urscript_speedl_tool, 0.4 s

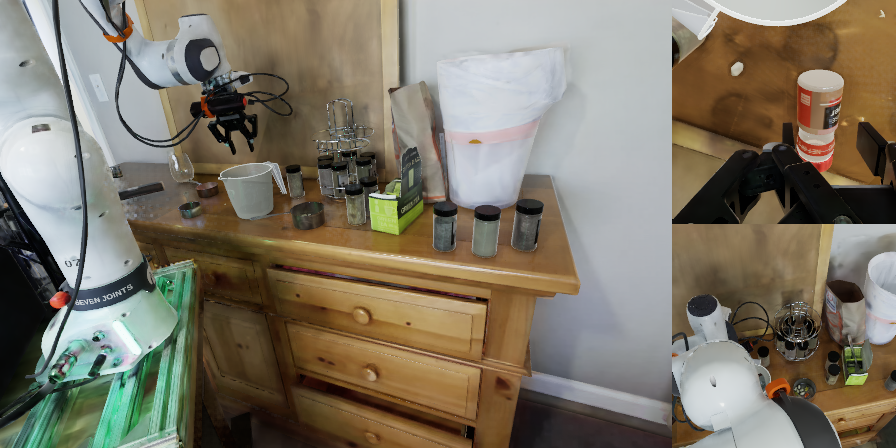R -301 226 1008, 4 97 24, -100 4 2, 50. Camera 373, -5 44 89, 99 11 0

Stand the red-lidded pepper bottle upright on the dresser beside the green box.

speedl(in_tool([-0.024, -0.001, 0.071, -0.01, 0.26, 0.00]), a=5)
rq_move(25)
